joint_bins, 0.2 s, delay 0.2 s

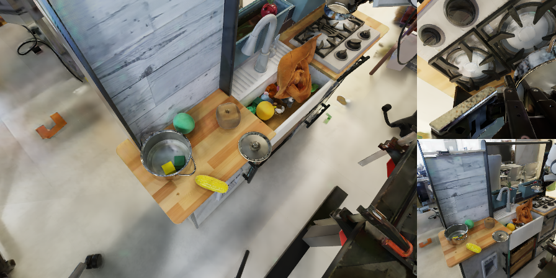R joints -43 66 18 -72 -45 157 37, 718 -406 155, 34 -26 -90, 60 80 -1, 10. Camera 508 423 616, 33 -30 -90, -67 -74 0

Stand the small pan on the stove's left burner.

130 143 129 143 128 127 124 0
